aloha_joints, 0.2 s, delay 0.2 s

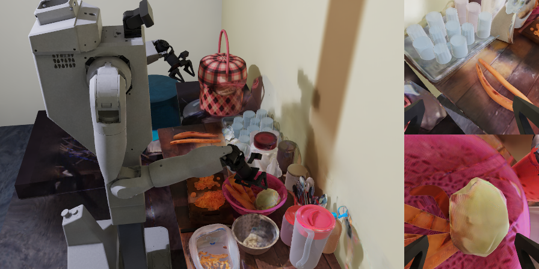R joints 4 4 -1 109 75 -42 62, 551 -211 121, 57 -2 -82, 55 -73 40, 89. L joints -40 35 47 -116 17 24 72, 345 488 287, 57 -58 -58, -71 -71 1, 89. Camera 130 -1532 1316, 12 82 -56, 99 -14 0
[-0.692, 0.618, 0.812, -2.019, 0.303, 0.425, 1.254, 0.99, 0.070, 0.063, -0.013, 1.899, 1.302, -0.733, 1.082, 0.99]

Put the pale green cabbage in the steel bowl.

[-0.692, 0.618, 0.812, -2.019, 0.303, 0.425, 1.254, 0.99, 0.058, 0.081, -0.038, 1.876, 1.288, -0.746, 1.059, 1.00]
